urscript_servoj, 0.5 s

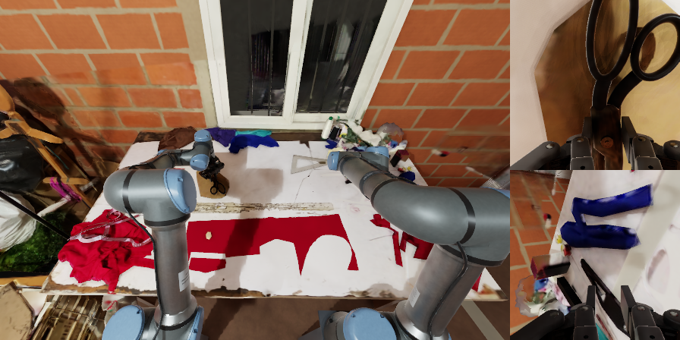R joints -92 -113 -96 -201 307 -55, 562 -650 144, 49 -62 -61, -38 48 -79, 24. L joints -89 -129 -83 -58 90 140, 706 226 36, 1 0 -100, -66 75 0, 28. Camera -57 -35 939, 67 2 -74, 1 -100 -1
servoj([-1.6030, -1.9766, -1.6730, -3.5075, 5.3582, -0.9658]) # right
rq_move(186) # right
servoj([-1.5467, -2.2435, -1.4431, -1.0200, 1.5682, 2.4365]) # left
rq_move(173) # left

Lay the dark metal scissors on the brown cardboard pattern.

rq_move(185) # right
servoj([-1.5468, -2.2611, -1.4540, -0.9977, 1.5684, 2.4379]) # left
rq_move(255) # left
